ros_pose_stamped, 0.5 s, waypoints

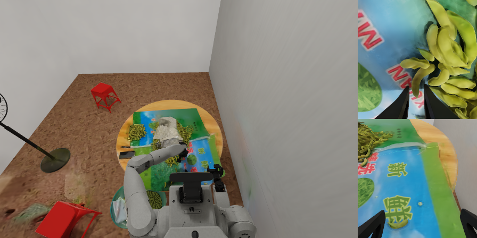R 441 -261 127, 92 -3 -39, -2 -100 4, 89. L 599 1 16, 6 -4 -100, 41 91 -1, 18. Camera -52 54 1370, 64 -1 -76, -3 -100 0
right_pose: {position: {x: 0.4405, y: -0.2614, z: 0.1267}, orientation: {x: 0.833, y: 0.002, z: 0.553, w: 0.020}}
right_gripper: {position: 0.0895}
left_pose: {position: {x: 0.5988, y: 0.0012, z: 0.0165}, orientation: {x: 0.209, y: 0.977, z: -0.014, w: 0.031}}
left_gripper: {position: 0.0177}

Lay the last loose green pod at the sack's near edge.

right_gripper: {position: 0.0887}
left_pose: {position: {x: 0.5961, y: 0.0026, z: 0.0113}, orientation: {x: 0.212, y: 0.977, z: -0.011, w: 0.029}}
left_gripper: {position: 0.0071}
